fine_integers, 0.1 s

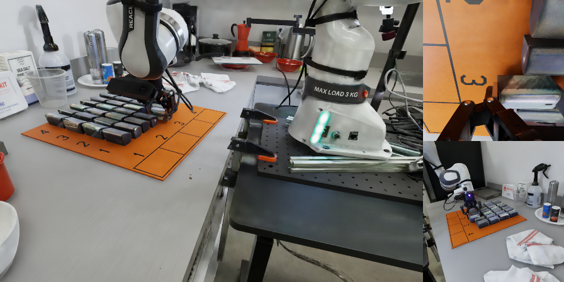R 464 -44 32, -3 -37 -93, 100 -6 -1, 65. Camera 94 594 350, 25 -83 -50, -95 -32 5
46351,-4441,3171,20857,19578,-4036,6452

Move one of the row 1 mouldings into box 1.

46349,-4441,3171,20883,19546,-4031,5178
